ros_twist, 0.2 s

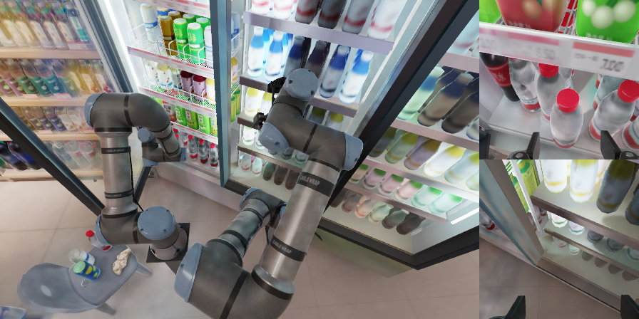R 263 -170 1104, 48 3 -88, 1 -100 -3, 88. L 656 344 639, 64 -15 -76, -23 -97 0, 61. Camera -332 0 1666, 62 -6 -78, -5 -100 3

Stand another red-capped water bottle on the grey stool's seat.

right_twist: {linear: {x: 0.000, y: 0.000, z: 0.000}, angular: {x: 0.00, y: 0.00, z: 0.00}}
right_gripper: {position: 0.088}
left_twist: {linear: {x: 0.015, y: -0.002, z: -0.006}, angular: {x: 0.00, y: 0.00, z: 0.00}}
left_gripper: {position: 0.062}
